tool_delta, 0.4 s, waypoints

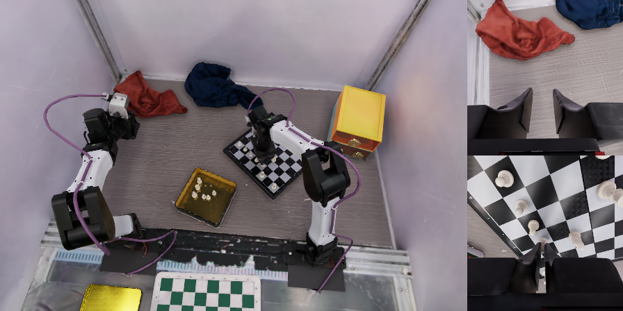R 124 945 512, -6 98 19, 95 -1 33, 7. L -348 826 598, 21 41 89, 97 0 -23, 32. Camera 991, 1 87 49, 100 -1 0

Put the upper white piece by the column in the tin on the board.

R502497502501500498493 L500500500500500500499
